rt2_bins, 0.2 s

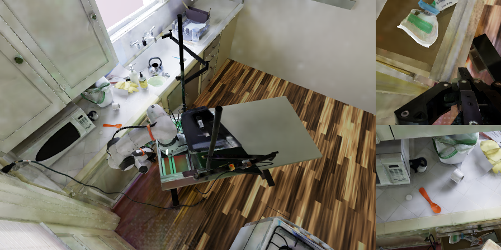R 190 -120 -412, -7 -61 -79, -91 36 -20, 0. Camera -42 619 1294, -10 -52 -85, -98 19 0

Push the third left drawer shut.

0 140 115 128 123 127 142 255
